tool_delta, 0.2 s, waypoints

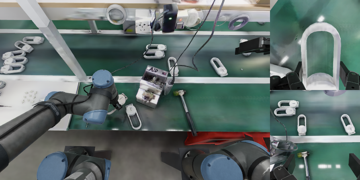R 376 324 287, 0 87 50, 100 0 -1, 88. L -123 710 232, -1 100 0, -67 0 74, 61. Camera 762, 0 91 42, 100 0 0

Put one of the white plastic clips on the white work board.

L546529475499499500489
